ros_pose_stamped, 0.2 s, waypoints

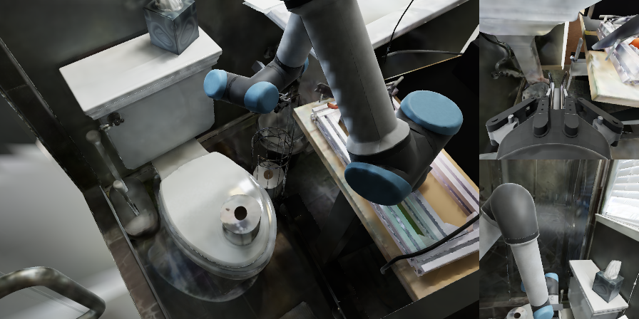R 394 -20 345, -17 -77 -62, -98 21 1, 24. Camera -82 593 1162, 41 -37 -84, -67 -74 0
pose: {position: {x: 0.3943, y: -0.0204, z: 0.3448}, orientation: {x: 0.566, y: -0.699, z: 0.272, w: 0.343}}
gripper: {position: 0.0239}

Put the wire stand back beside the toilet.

pose: {position: {x: 0.3957, y: -0.0202, z: 0.3290}, orientation: {x: 0.565, y: -0.699, z: 0.273, w: 0.342}}
gripper: {position: 0.0000}
